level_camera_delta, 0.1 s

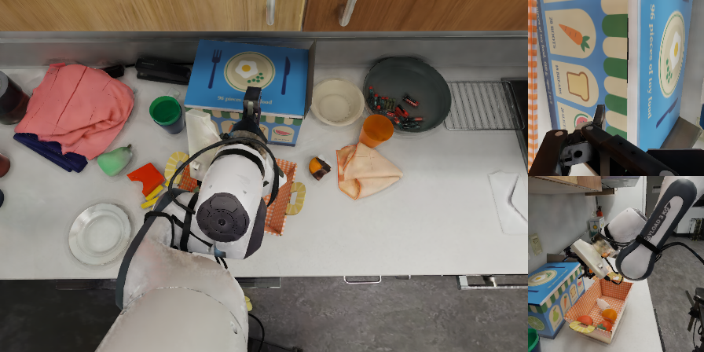R -16 595 336, 10 60 79, 8 -80 60, 88. Camera 795, 0 95 30, 100 -1 0

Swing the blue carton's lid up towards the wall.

R500500503500500500500
